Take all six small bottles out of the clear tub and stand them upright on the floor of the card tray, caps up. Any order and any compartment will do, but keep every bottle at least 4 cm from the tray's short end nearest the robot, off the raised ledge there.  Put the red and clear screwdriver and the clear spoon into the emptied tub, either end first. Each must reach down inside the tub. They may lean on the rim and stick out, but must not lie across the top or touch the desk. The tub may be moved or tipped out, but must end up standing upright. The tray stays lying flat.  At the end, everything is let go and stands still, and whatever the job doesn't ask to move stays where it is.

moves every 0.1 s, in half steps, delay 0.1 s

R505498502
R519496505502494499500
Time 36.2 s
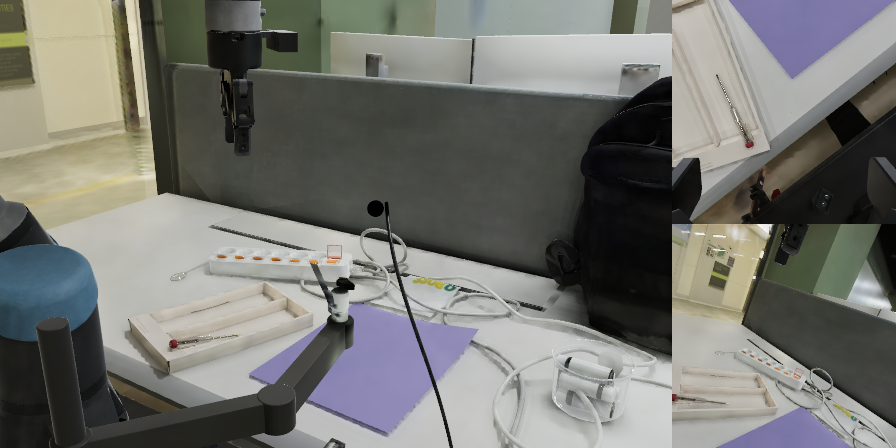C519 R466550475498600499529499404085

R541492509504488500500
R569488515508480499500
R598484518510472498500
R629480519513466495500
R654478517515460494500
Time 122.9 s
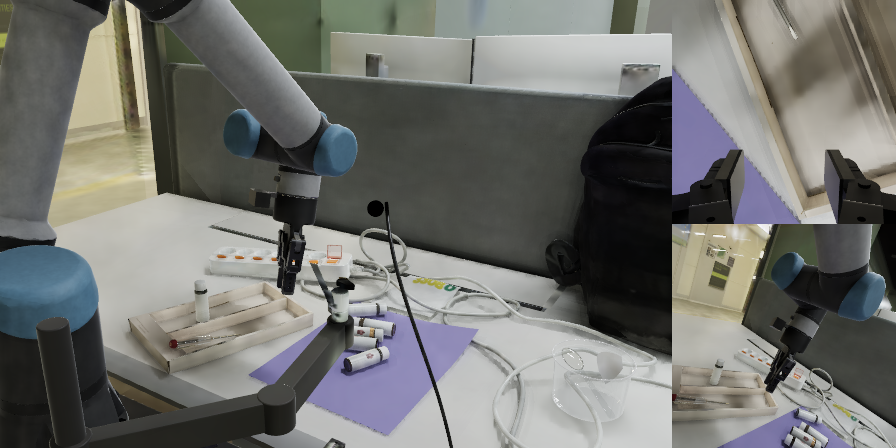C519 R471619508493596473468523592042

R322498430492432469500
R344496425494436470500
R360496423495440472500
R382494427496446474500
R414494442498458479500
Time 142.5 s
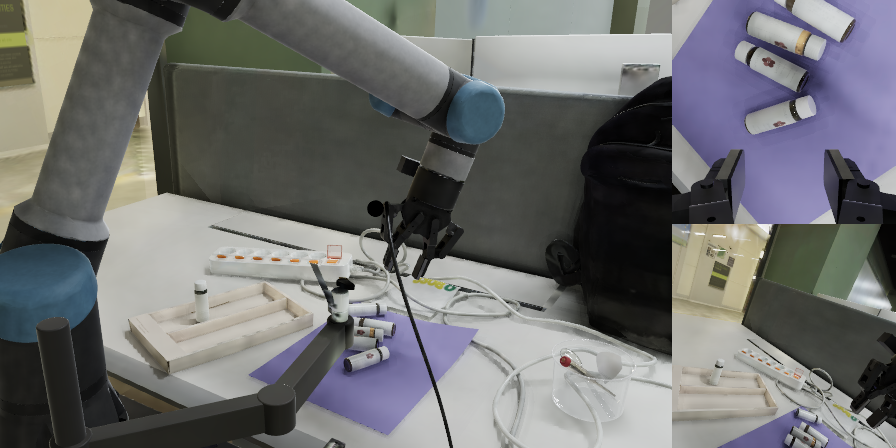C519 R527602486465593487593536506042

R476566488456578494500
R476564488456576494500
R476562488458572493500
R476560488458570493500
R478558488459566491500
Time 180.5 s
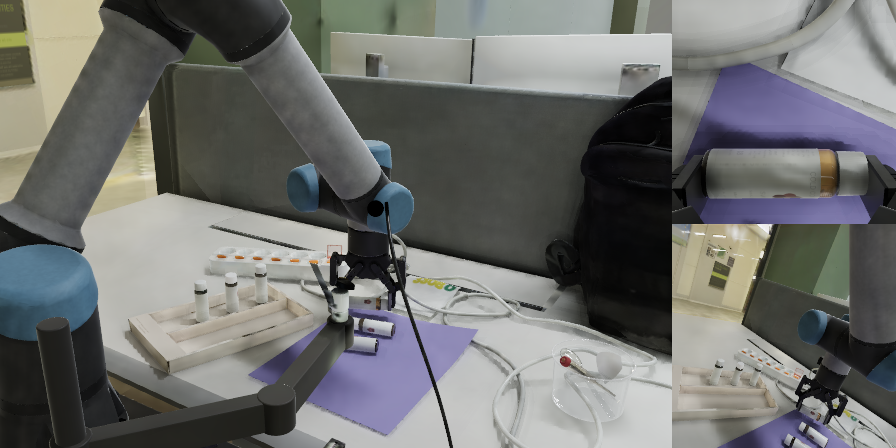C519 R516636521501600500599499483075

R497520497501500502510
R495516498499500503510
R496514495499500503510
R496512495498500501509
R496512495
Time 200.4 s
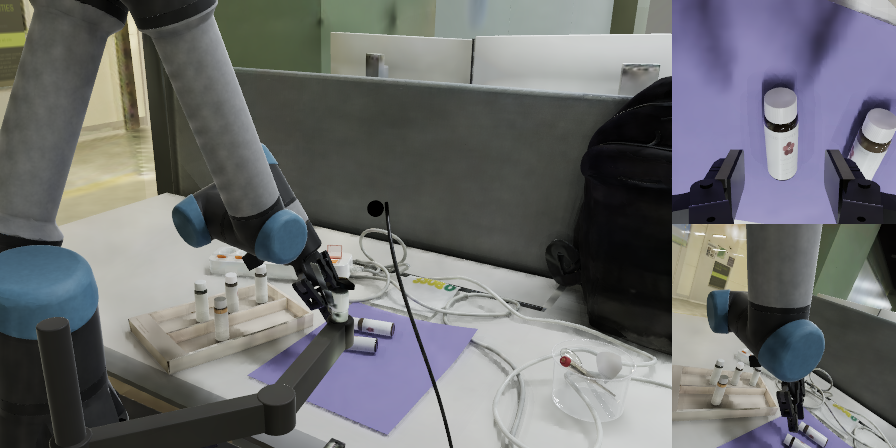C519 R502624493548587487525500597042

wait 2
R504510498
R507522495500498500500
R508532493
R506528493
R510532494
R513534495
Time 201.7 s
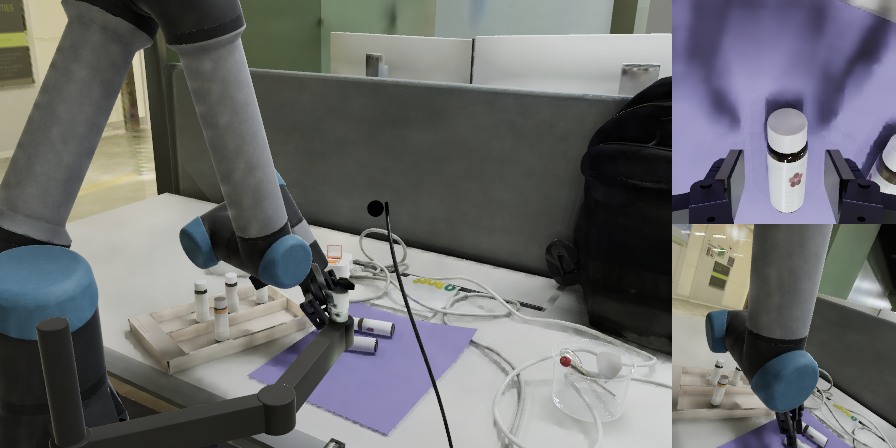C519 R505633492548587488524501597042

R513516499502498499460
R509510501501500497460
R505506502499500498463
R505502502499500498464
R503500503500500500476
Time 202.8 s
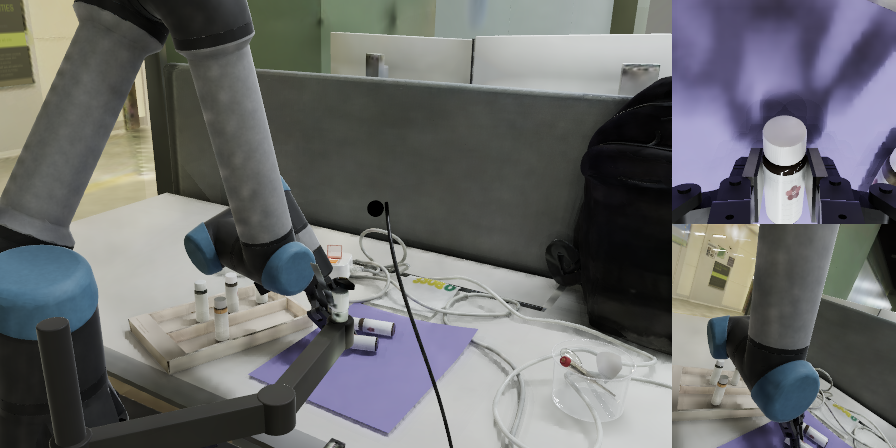C519 R507634491548587488523501597022

R499460503516504545490
R497458503518504555490
R497456503521504561490
R497454503521504563490
R495452504522504564490
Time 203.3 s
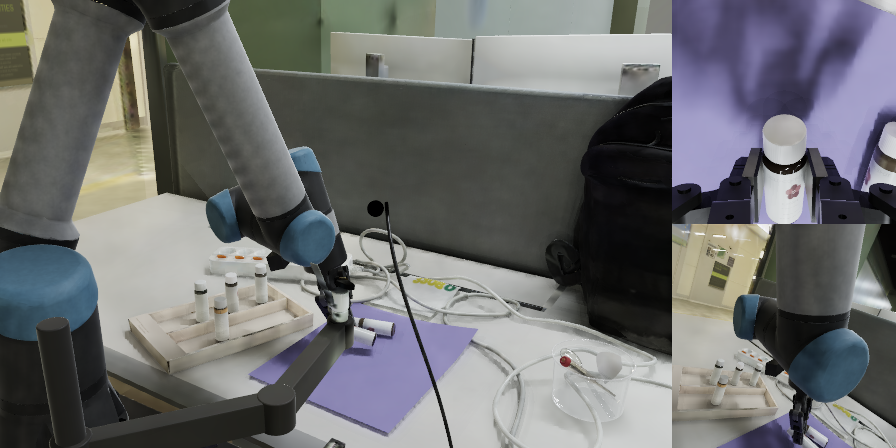C519 R506629491526596493525500597022

R495452504522504564490
R496452502522504564490
R496450502520504565490
R496450502520504565490
R497450503520504565490
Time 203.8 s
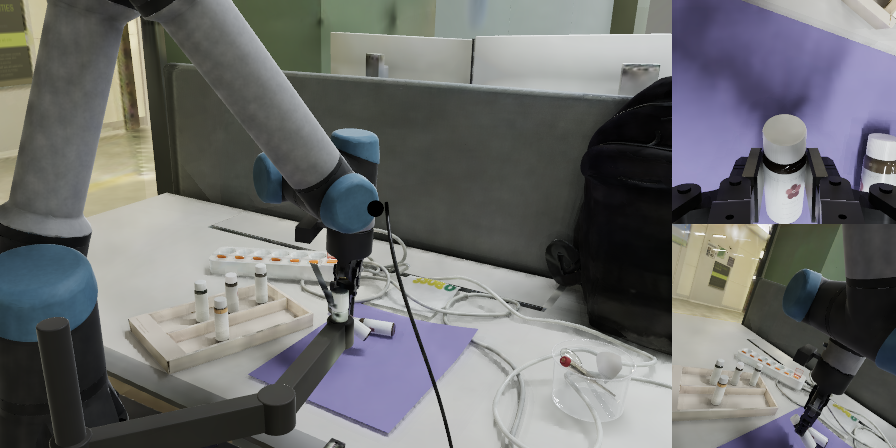C519 R505623492492600503527499596022

R497450503520504565490
R497450503522506564490
R499462503516504550490
R501472502511504532490
R501484502508502519490
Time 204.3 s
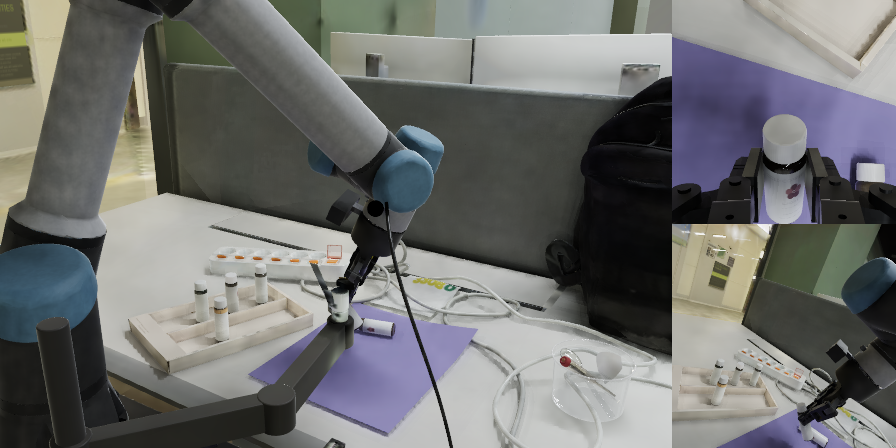C519 R504616492459590514529498596022

R502490499504502509490
R502496499
hold
hold
R474504511504498509490
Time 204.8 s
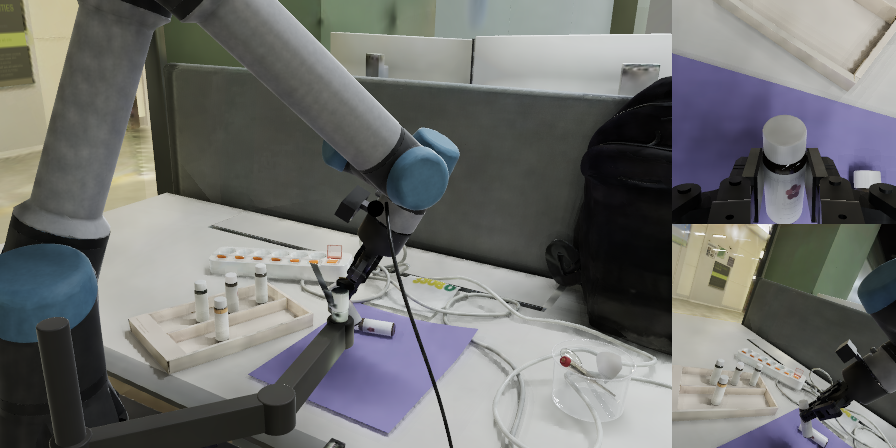C519 R504615492455588516530498595022

R411512536511496532490
R333514568521496561490
R272508591527500586490
R300504577522502575490
R302494577521506578490
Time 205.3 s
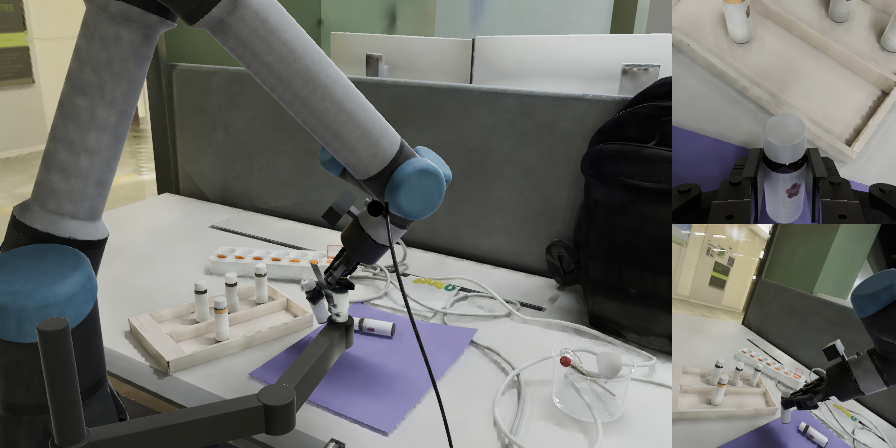C519 R489616499438576521530497595022

R341488561515508563490
R386490543510506546490
R424494527505504528490
R456498514502502516490
R474500506501500508490
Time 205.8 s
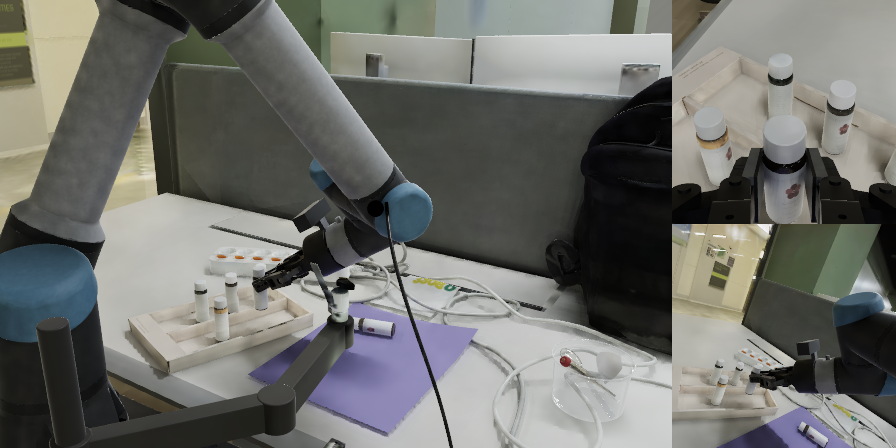C519 R468615507420552529534499594022

R484502502
R487502501
R491502499
R493502499
hold
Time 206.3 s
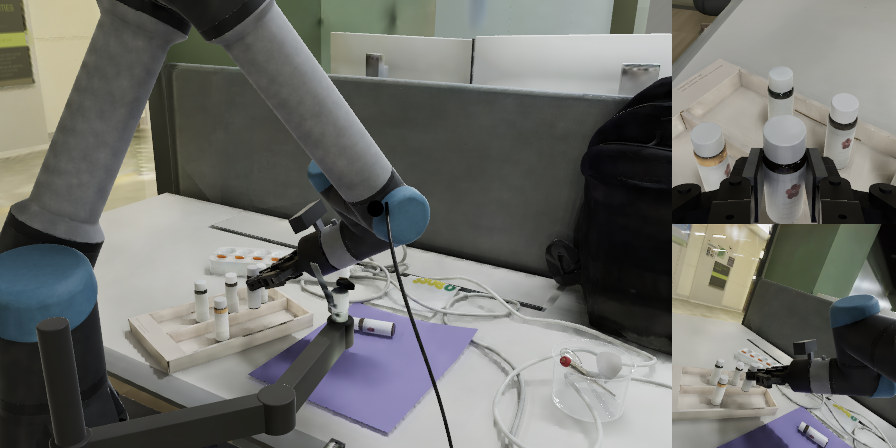C519 R466615508418549529534500594022

hold
hold
hold
R504500500
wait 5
R503510501
R502522499
R500534500
R500544500
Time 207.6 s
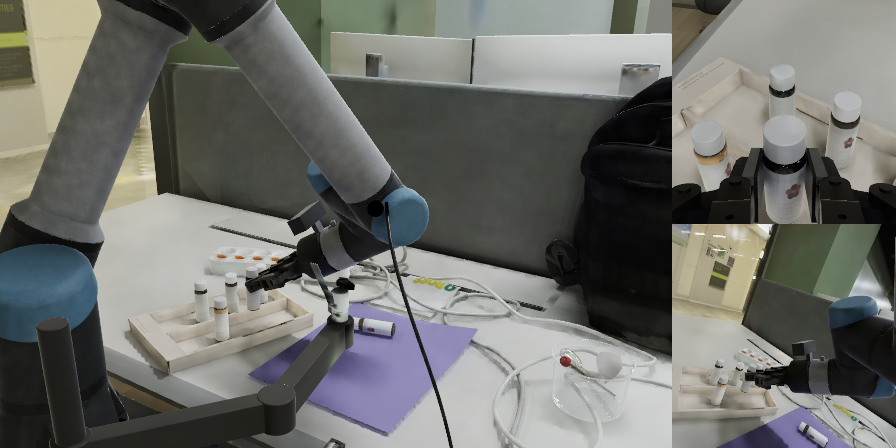C519 R466616508418550529533500594022

R497548499
R497546499
R497540497
R497532497
R495524498
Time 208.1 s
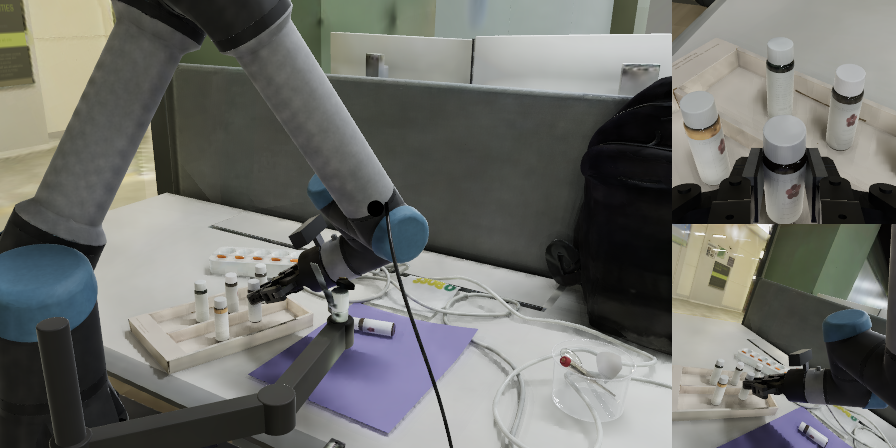C519 R466623508418550529533499594022

R495518498
R495512498498500501521
R495508498498500501521
R495506498498500501521
R495504498498500501521
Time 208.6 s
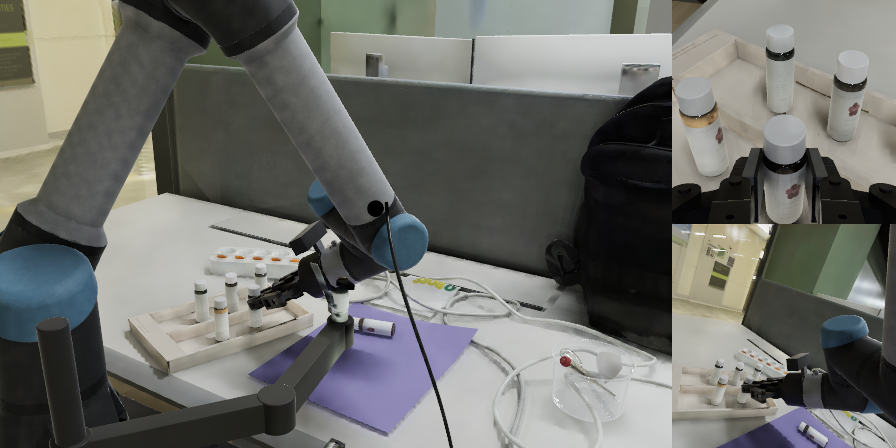C519 R466625508419550529533500594024

R504496494498500501515
R512486493
R521478489
R530470488
R529472490
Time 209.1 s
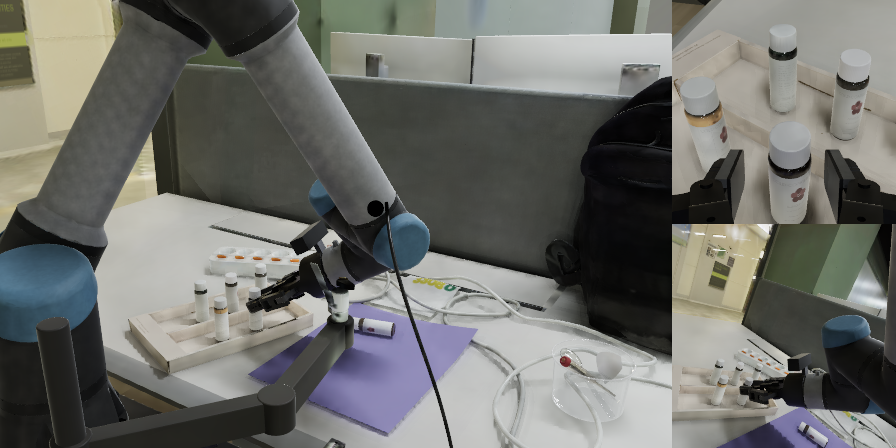C519 R467624507418550528533501594042

R527470493496500484500
R526468494491500467500
R524466495486500454500
R524464495481500443500
R521462494479500437500
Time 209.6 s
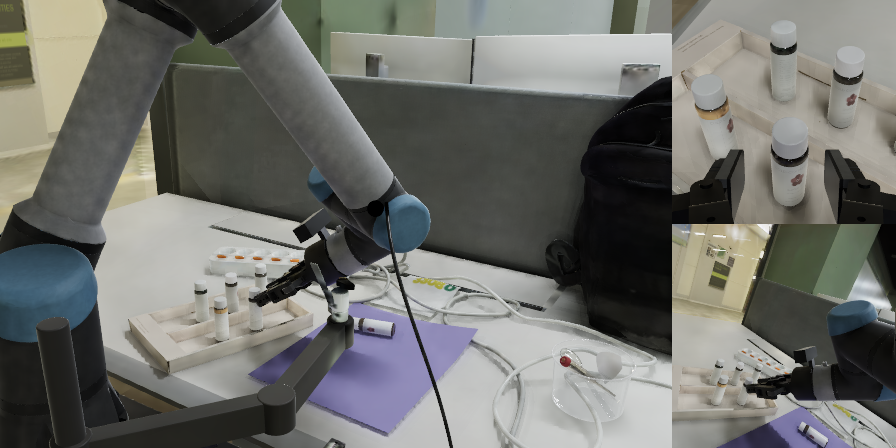C519 R471620506424559526533501594042

R521460494480500435500
R521460494480500435500
R521458494479500433500
R516468496484500450500
R512476497490500465500
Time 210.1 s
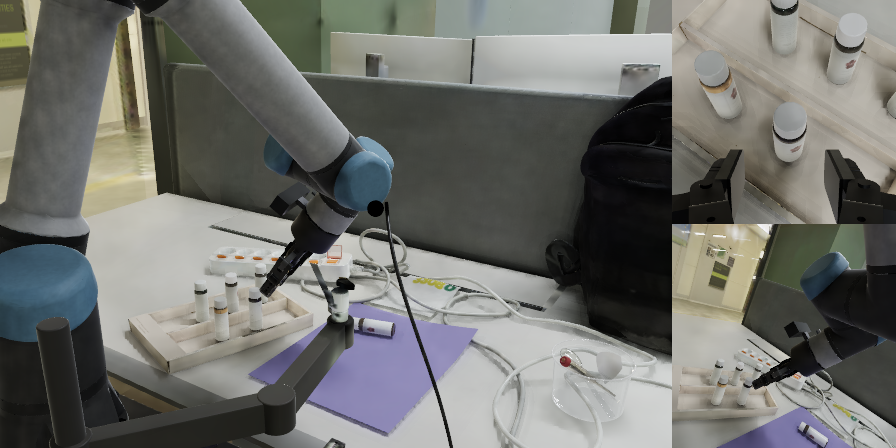C519 R474615505447583518533501594042

R506484500494500481500
R503490501498500490500
R501492502
R500494500
R498496501
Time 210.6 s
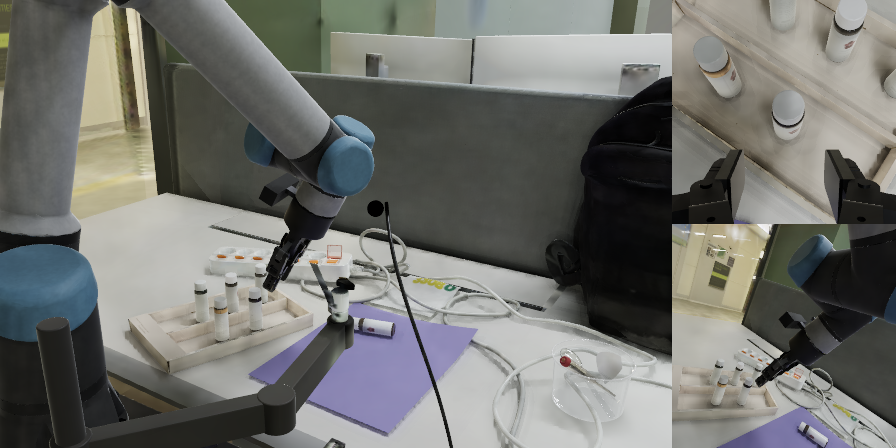C519 R475613504457589515533500594042

hold
hold
R504504498498500496500
R516520498493496488500
R536540494485492474500
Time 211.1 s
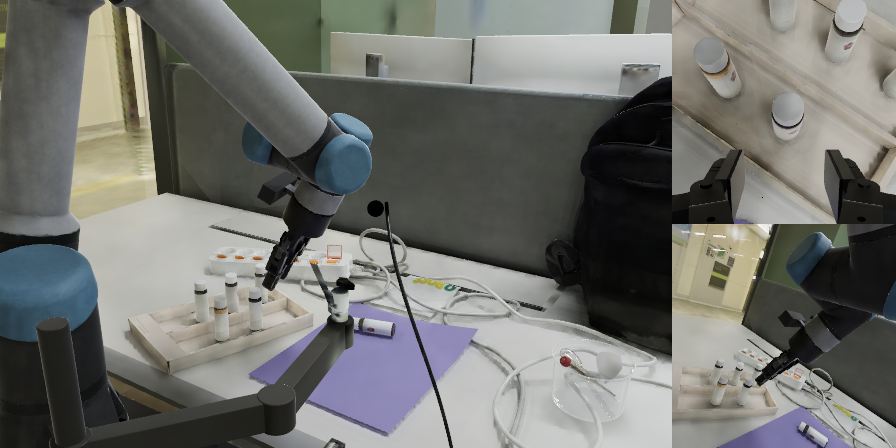C519 R475613504458590515533500594042

R562560492476490458500
R586574493468488442500
R609578497463488426500
R627570504463492414500
R637554513465496404500
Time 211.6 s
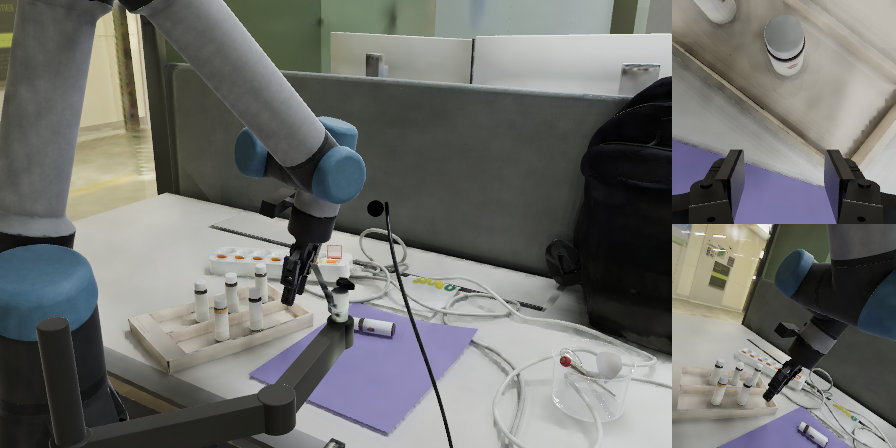C519 R486622503484599499528506596042

R636534522470500400500
R625512526475504402500
R607496530483506410500
R583484529489508425500
R559484523494506442500
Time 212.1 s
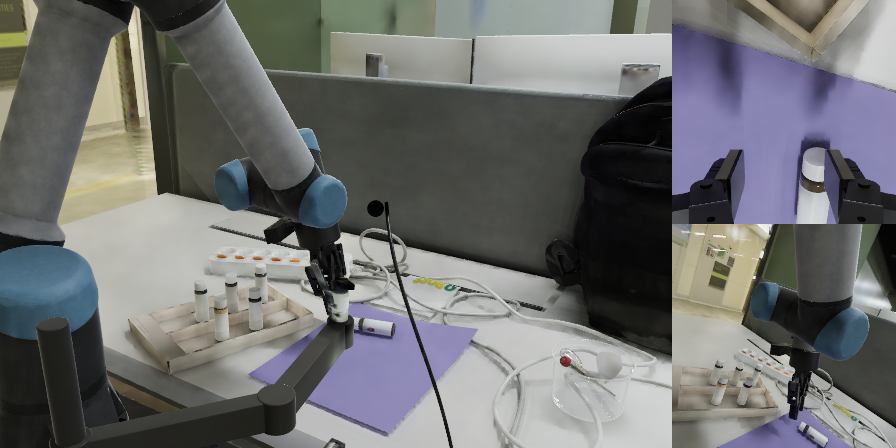C519 R503626506529595486531505595042

R537488515497504462500
R521494509498502479500
R511500506500502489500
R505504502
R503506501
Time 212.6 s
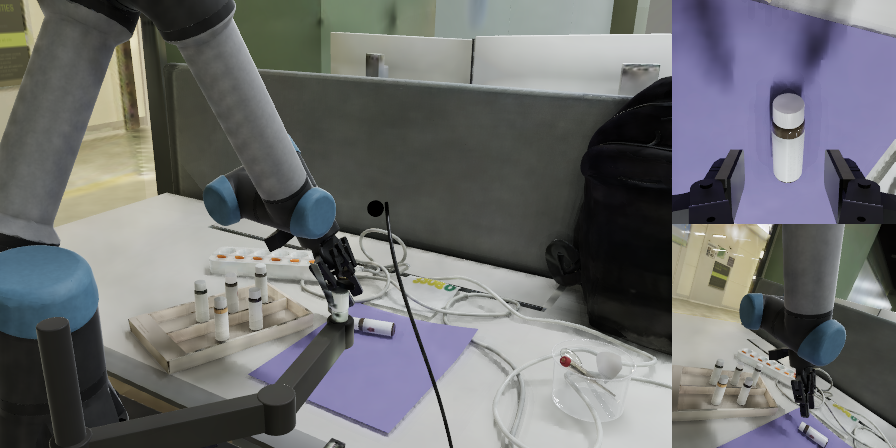C519 R509623508547587484533500594042

R503506501
R502506499
R500506500
R501504502
R501502502
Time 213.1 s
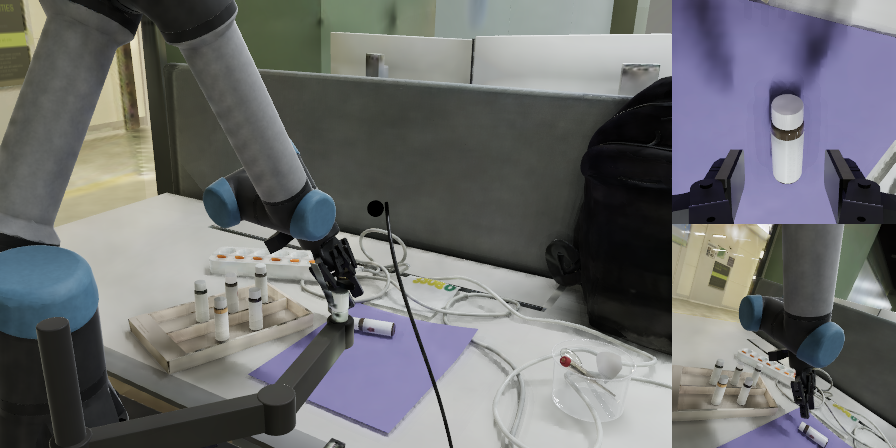C519 R509624508547587483534500594042

R501500502
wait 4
R506508498
R511518495
R517528495
R523536493
R525540492
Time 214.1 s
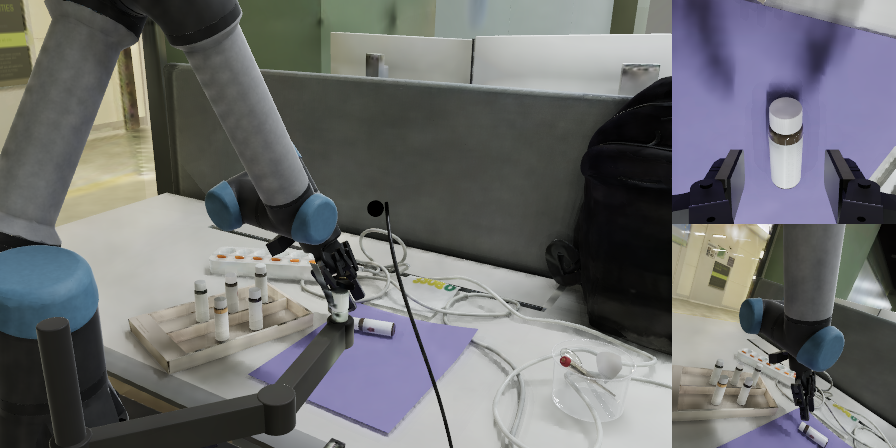C519 R510626508547587483534500594042

R527542491
R527544491
R527544491500498500500
R525538492500498500494
R521532494500498500494
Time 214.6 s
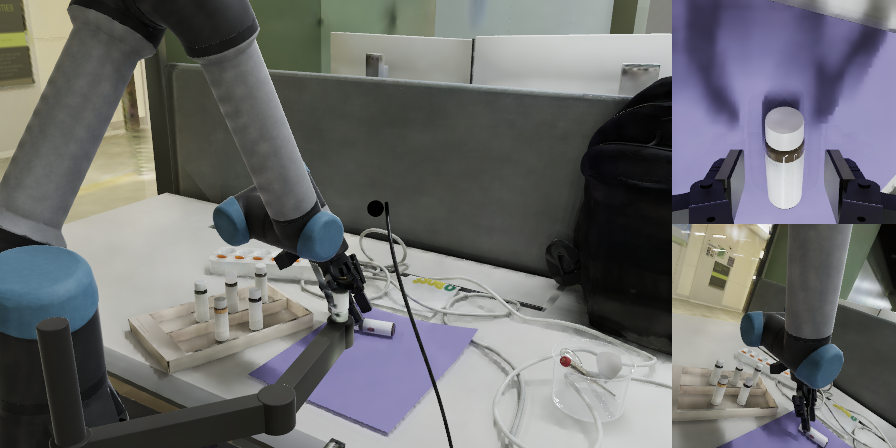C519 R514632507547587483533500594042

R515522494500500500460
R511514495500500500460
R507508497500500500463
R506504498500500500464
R504502498500500500477
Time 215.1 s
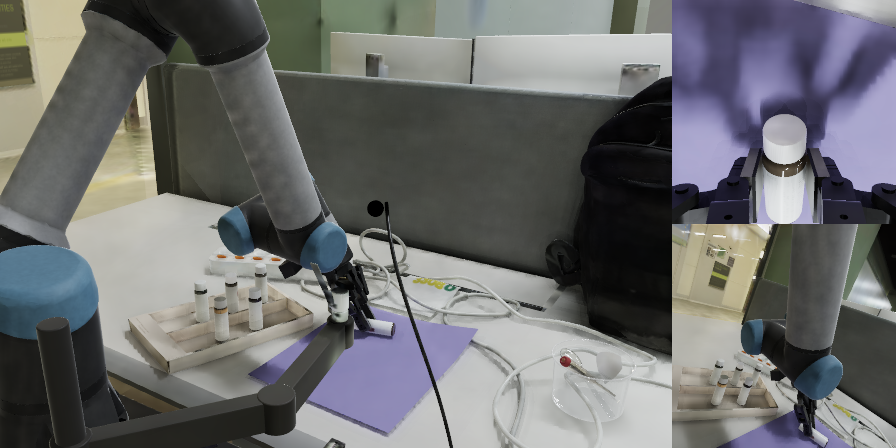C519 R515635507547587484533500594022

R503502497500500500479
R503490497500500500479
R501478497500500500479
R501472497
R499464498506502515490
R497462499513502531490
